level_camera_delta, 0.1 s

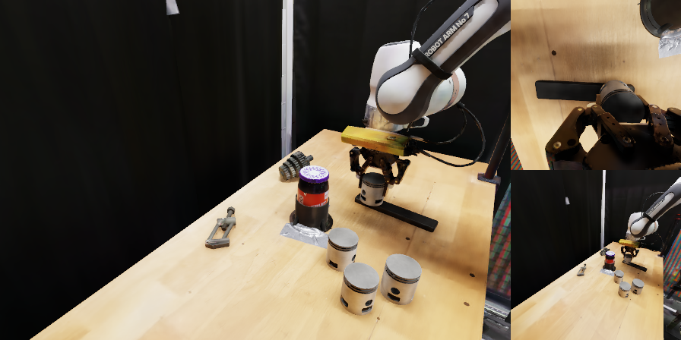R 291 424 658, 1 100 -2, -76 2 64, 58. Camera 475, -1 48 88, 100 3 0

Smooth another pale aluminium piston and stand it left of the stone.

R490508511502501500459
